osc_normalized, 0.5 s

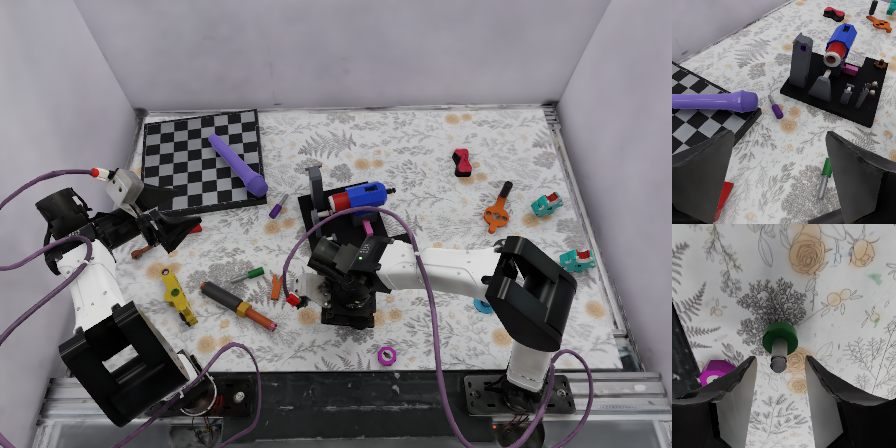R 149 -1 50, -3 24 -97, 100 -1 -3, 39. L 299 322 237, 65 -75 -9, -75 -66 2, 78. Camera -181 24 963, 51 2 -86, 0 -100 -2

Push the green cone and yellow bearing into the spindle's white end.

[-0.003, 0.001, -0.001, -0.009, -0.010, -0.002, 0.17, 0.000, 0.000, 0.000, 0.000, 0.000, 0.000, -0.69]
